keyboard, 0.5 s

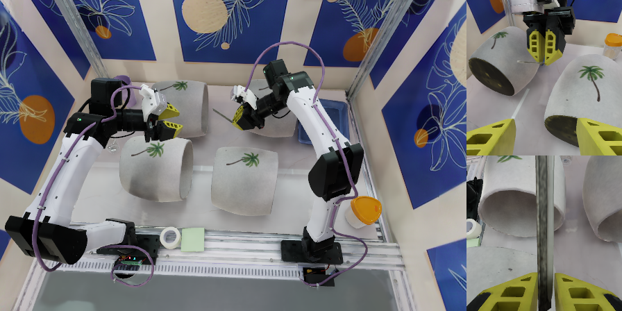R 14 648 511, -79 61 -4, 6 14 99, 10. L -149 572 456, 89 36 28, 29 4 -96, 43. Camera 930, 1 86 51, 100 -1 0

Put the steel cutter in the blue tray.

R> d54 f6 w27 k4 e12 l4 x10 L> a11 r1 w7 q5
